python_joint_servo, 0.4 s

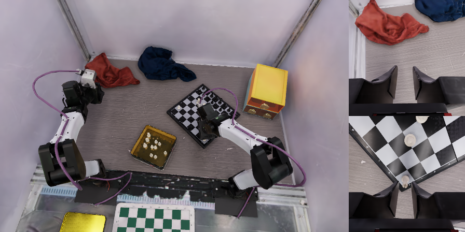R joints 33 82 48 -35 7 18, 236 -162 49, 36 9 -93, 25 -97 0, 27. L joints 18 71 42 3 24 12, 372 362 166, 90 -13 -41, -15 -99 -1, 32. Camera -195 -34 991, 49 3 -87, 8 -100 1
right.servo_j([0.570, 1.438, 0.832, -0.607, 0.125, 0.309])
right.gripper.move(0.027)
left.servo_j([0.314, 1.245, 0.733, 0.050, 0.418, 0.212])
left.gripper.move(0.032)

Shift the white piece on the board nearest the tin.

right.servo_j([0.543, 1.451, 0.954, -0.721, 0.103, 0.253])
right.gripper.move(0.028)
